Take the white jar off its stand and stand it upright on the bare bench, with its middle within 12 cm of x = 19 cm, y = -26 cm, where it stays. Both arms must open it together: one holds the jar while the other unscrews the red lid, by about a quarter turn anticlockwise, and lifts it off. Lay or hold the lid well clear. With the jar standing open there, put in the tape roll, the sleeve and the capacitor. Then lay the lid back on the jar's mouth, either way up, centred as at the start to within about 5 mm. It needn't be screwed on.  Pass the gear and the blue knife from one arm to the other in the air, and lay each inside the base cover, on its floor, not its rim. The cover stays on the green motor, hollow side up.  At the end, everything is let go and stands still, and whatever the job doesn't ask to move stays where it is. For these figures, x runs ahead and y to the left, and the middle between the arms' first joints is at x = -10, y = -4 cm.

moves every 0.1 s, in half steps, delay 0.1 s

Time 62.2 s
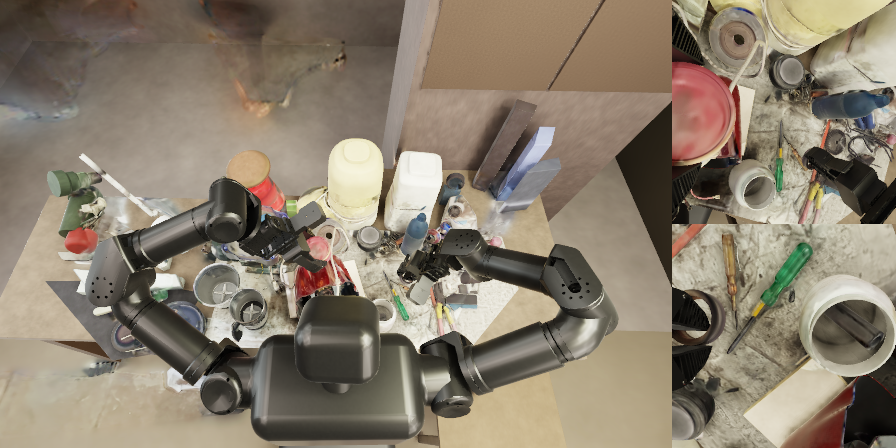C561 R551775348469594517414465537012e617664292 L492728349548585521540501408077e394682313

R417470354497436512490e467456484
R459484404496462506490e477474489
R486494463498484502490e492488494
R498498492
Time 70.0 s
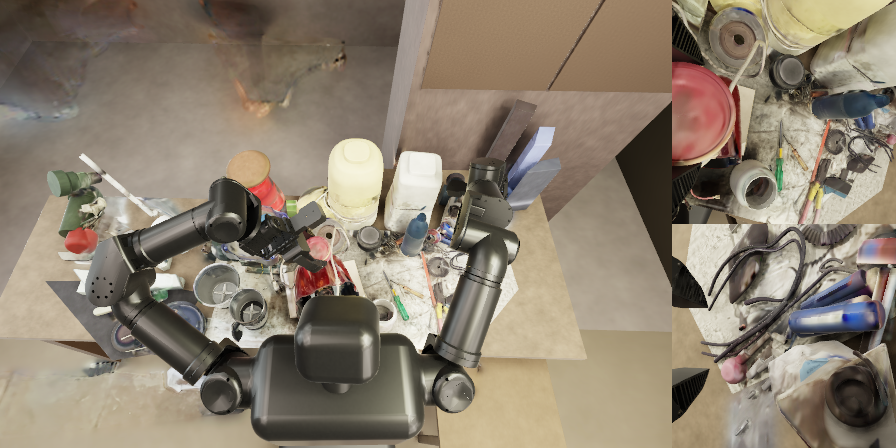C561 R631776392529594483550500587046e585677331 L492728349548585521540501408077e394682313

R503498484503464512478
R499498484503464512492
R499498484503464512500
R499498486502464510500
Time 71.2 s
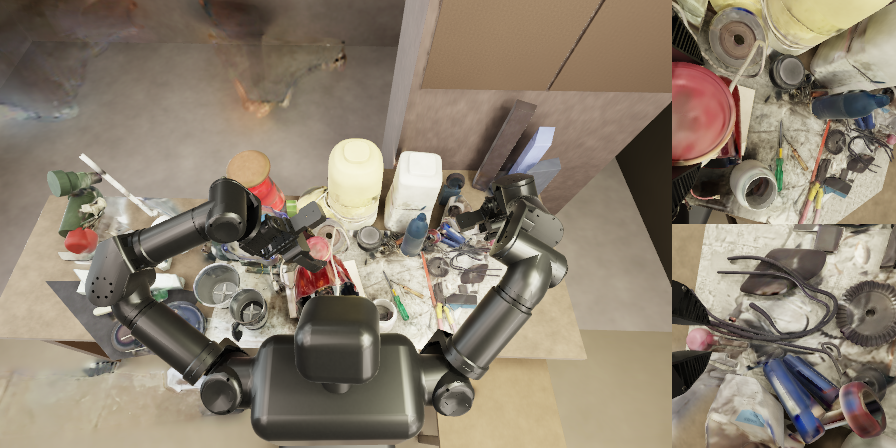C561 R628775387516598507469499595021e600667317 L492728349548585521540501408077e394682313

R482500503504464504500
R480498503502462504500
R476498507502462504500
R476500507504464502500
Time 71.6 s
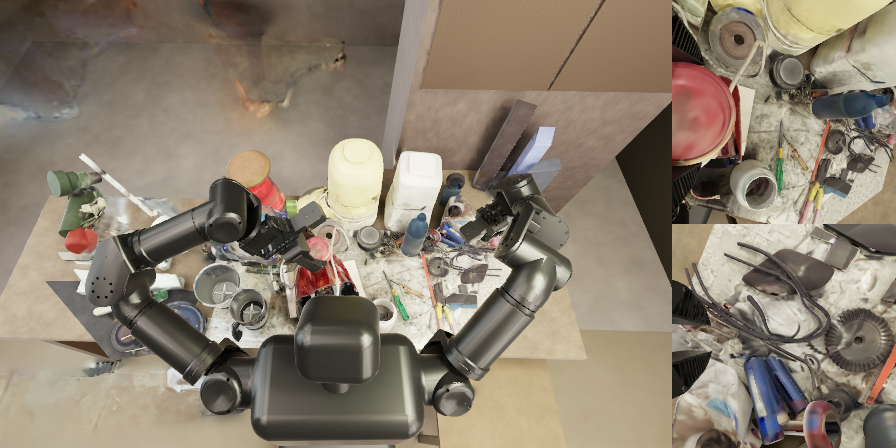C561 R624775387511599512444496583021e601667316 L492728349548585521540501408077e394682313

R474502507502464502500
R472502507500464502500
R473504511502462502500
R470504509502462502500
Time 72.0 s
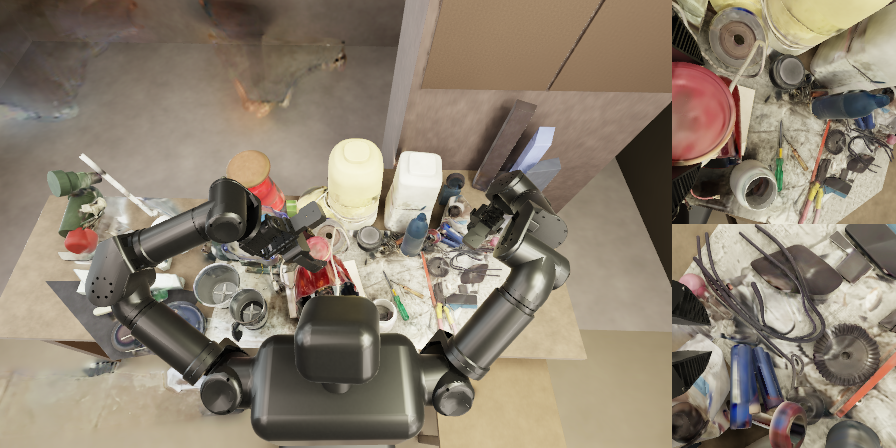C561 R619776389507598516423495564021e601668317 L492728349548585521540501408077e394682313

R471504511500464502500
R471502513500464502500
R480502509500480500500
R480502509500480500500
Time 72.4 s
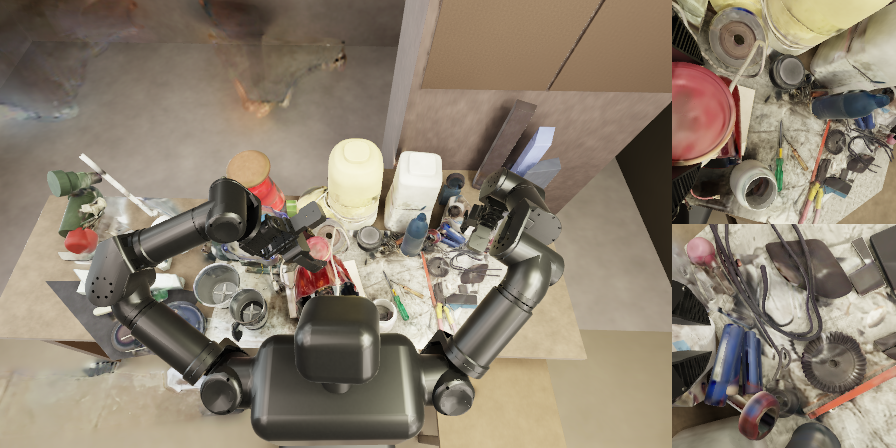C561 R614776391502598517410494543021e600670319 L492728349548585521540501408077e394682313

R476504511500468500500
R480502509500478502500
R478502511500478502500
R477504513498468500500
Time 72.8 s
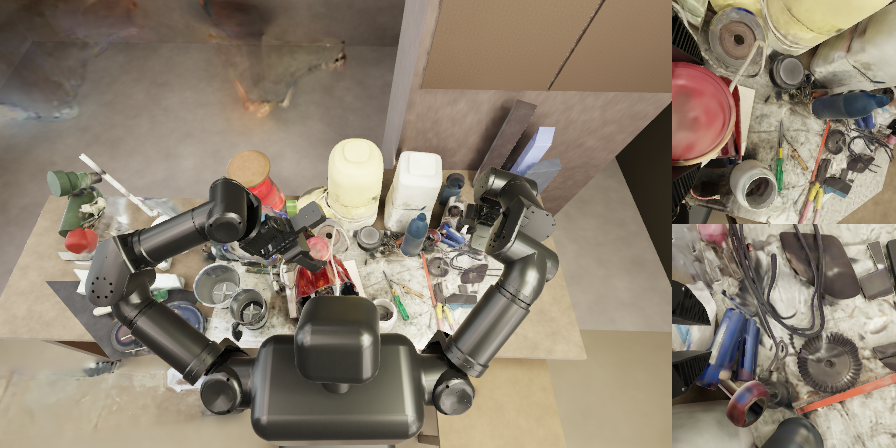C561 R611777392499598518404494527021e599672321 L492728349548585521540501408077e394682313

R478502511498478500500
R480502511500478502500
R478506511500468502500
R480506509498478500500
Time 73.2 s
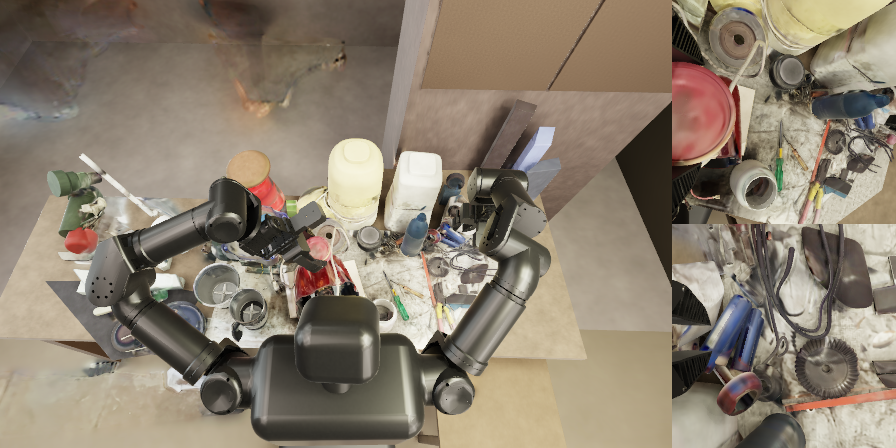C561 R607777394495599516400494507021e596673324 L492728349548585521540501408077e394682313

R481504513498478500500
R479504515498468502500
R480504511500478502500
R482506511500478502500
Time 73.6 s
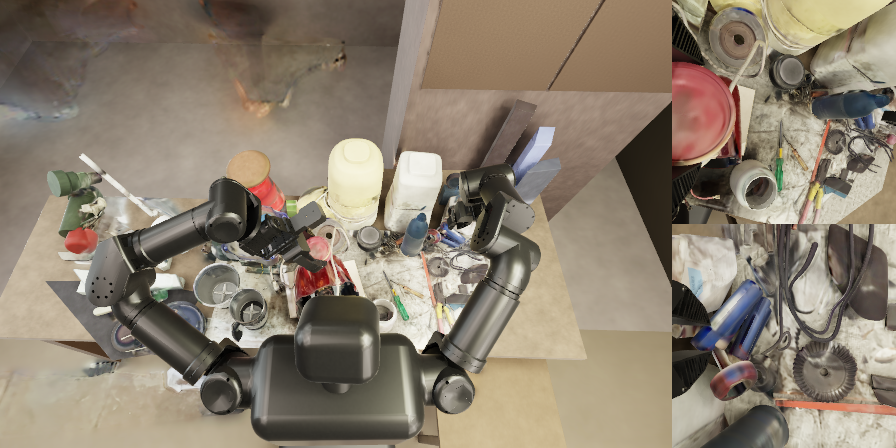C561 R603778397492599514401493488021e593676327 L492728349548585521540501408077e394682313

R480508511498470502500
R482508511498480500500
R486506511500480500500
R487506513500472502500
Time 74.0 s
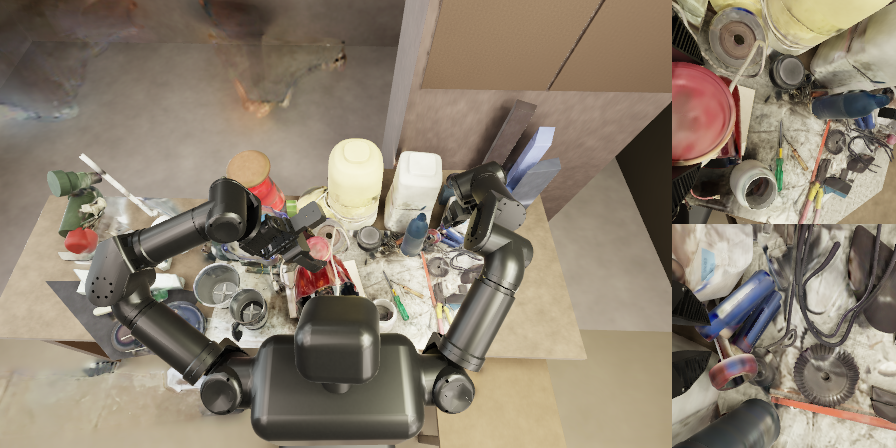C561 R600779399489599512404493472021e591677329 L492728349548585521540501408077e394682313

R484508509498476502500
R488508509498478502500
R490506510498478502500
R492508508498478502500
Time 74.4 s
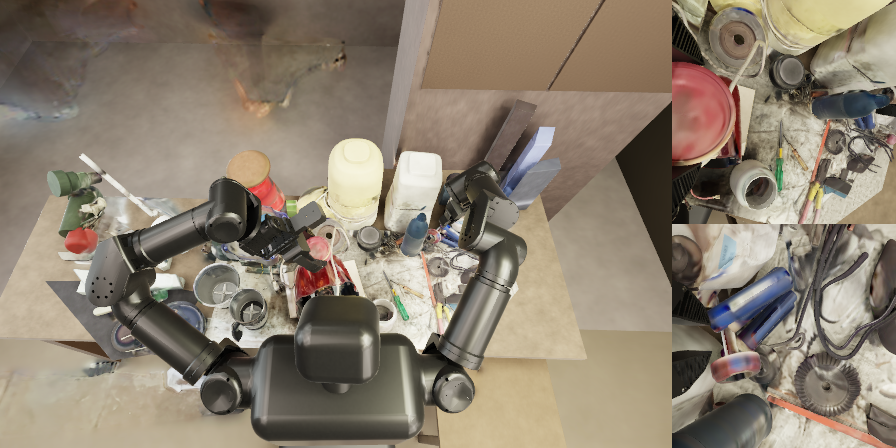C561 R597781401485599508411491455021e589679331 L492728349548585521540501408077e394682313

R494506506500486502500
R496506506500486502500
R494506506498482502500
R494506506498482502500
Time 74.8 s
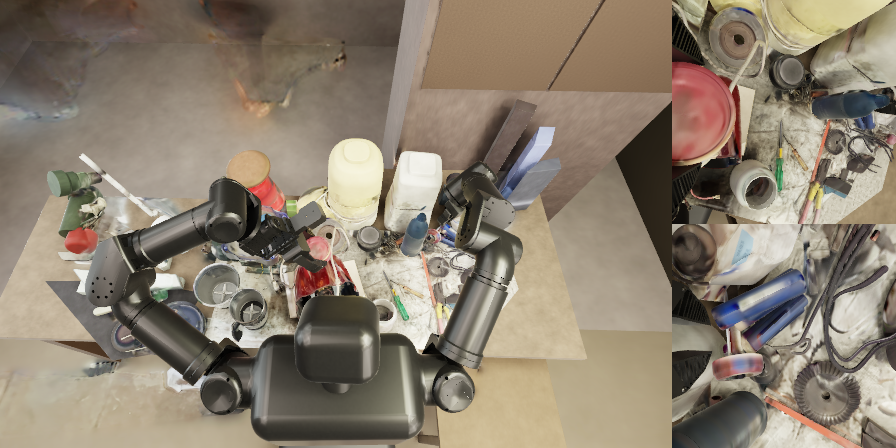C561 R596782403483598506418489444021e588681332 L492728349548585521540501408077e394682313

R496506506500484502500
R498504504500490500500
R498504502498490500500
R498504504498488502500
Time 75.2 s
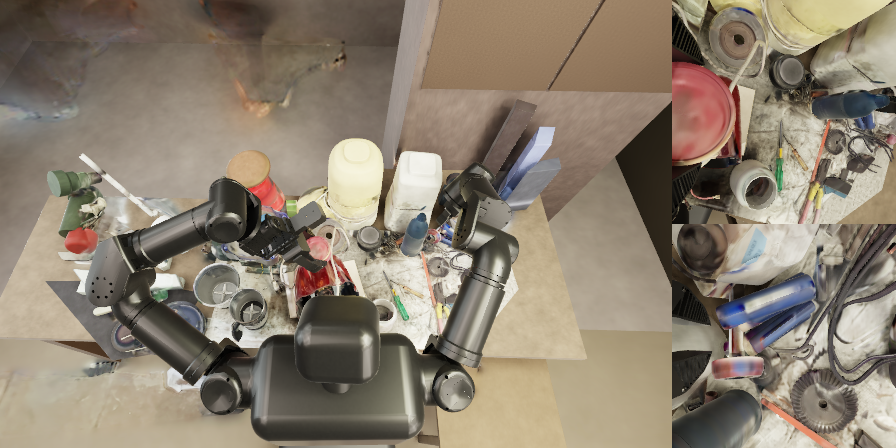C561 R595783404481598503424488436021e587683333 L492728349548585521540501408077e394682313

R500506504500488502500
R500506504500488502500
R498504502500490502500
R500504502500490502500
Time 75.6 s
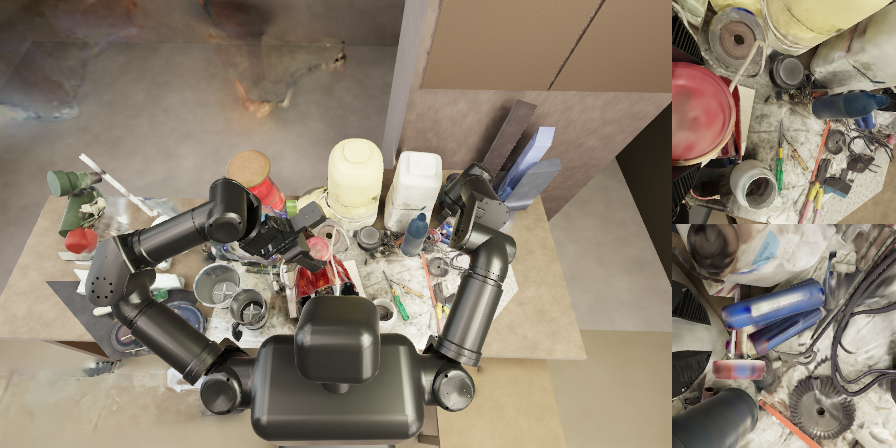C561 R594783405480598502430487430021e586685334 L492728349548585521540501408077e394682313

R500502502498492502500
R502504502498492500500
R500506504500488500500
R500504504500488502500
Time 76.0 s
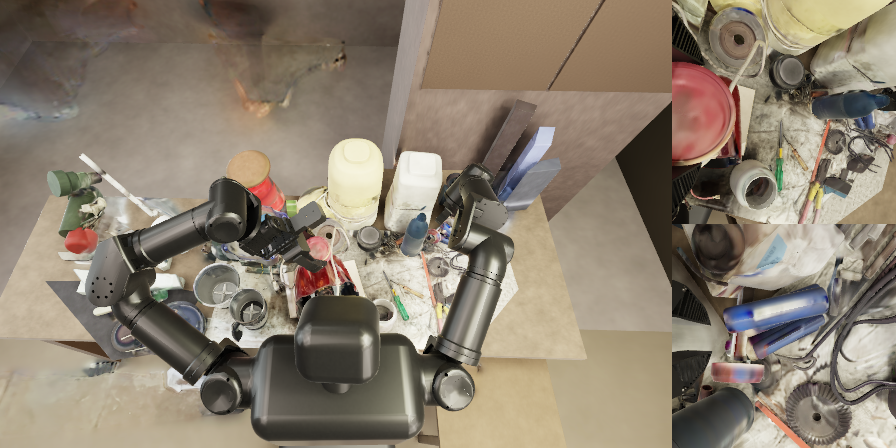C561 R594784406479598500435486425021e586687335 L492728349548585521540501408077e394682313

R502504502500488502500
R502504502500488502500
R502506502500490504500
R504504502500492502500
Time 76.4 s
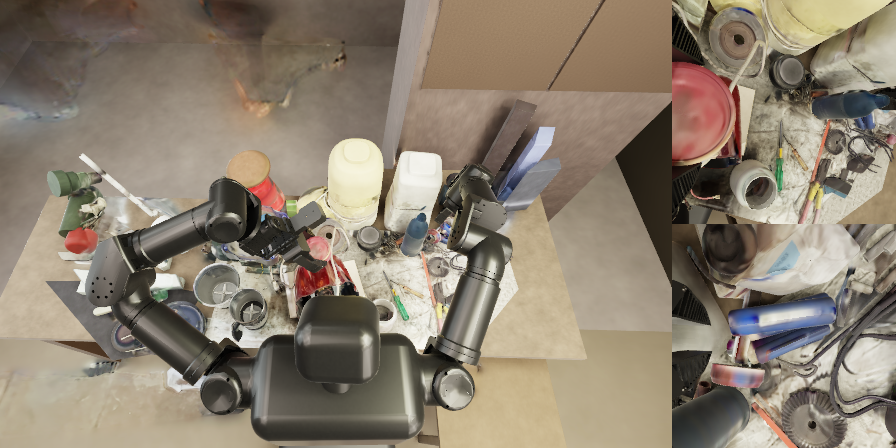C561 R593785407477597498443485419021e586689335 L492728349548585521540501408077e394682313

R504502500
hold
hold
hold
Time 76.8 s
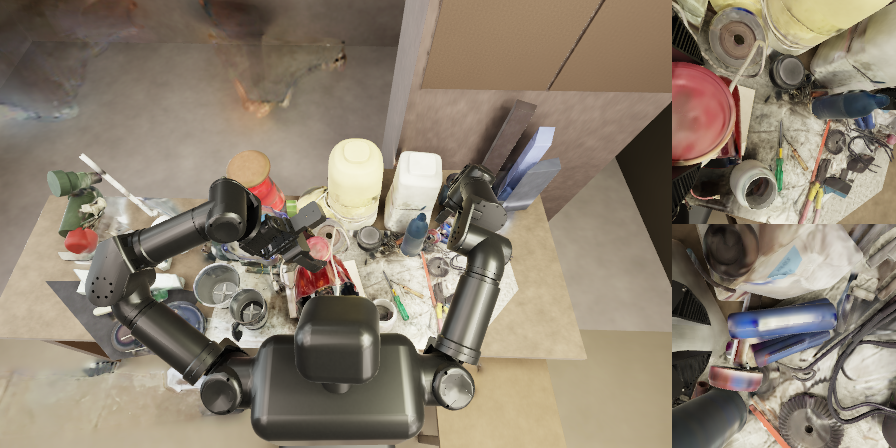C561 R594785407476597497445485418021e586690335 L492728349548585521540501408077e394682313

R500512498
R496522498498500498500
R496524496
R494520498498500498500
R496518498498500498500
